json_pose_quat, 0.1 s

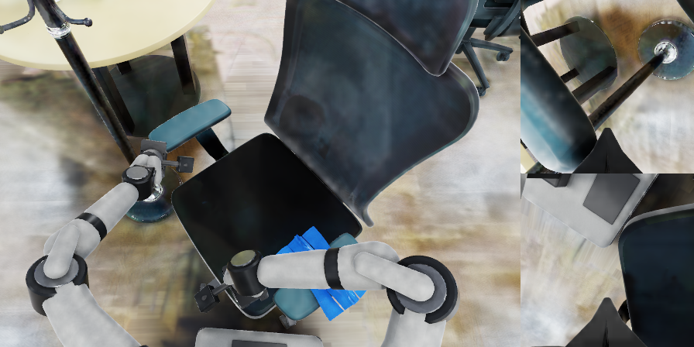R 210 36 211, -19 -11 -98, 83 51 -22, 0. L 587 332 188, 62 13 -78, -79 9 -61, 0. Camera 44 7 1123, 48 2 -88, 7 -100 1
{"right": {"position": [0.210, 0.036, 0.211], "rotation": [0.058, -0.486, -0.867, 0.095], "gripper": 0.000}, "left": {"position": [0.587, 0.332, 0.188], "rotation": [0.284, -0.651, 0.682, -0.177], "gripper": 0.000}}

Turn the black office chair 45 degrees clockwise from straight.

{"right": {"position": [0.210, 0.035, 0.211], "rotation": [0.058, -0.486, -0.867, 0.096]}, "left": {"position": [0.590, 0.329, 0.192], "rotation": [0.289, -0.649, 0.680, -0.181]}}
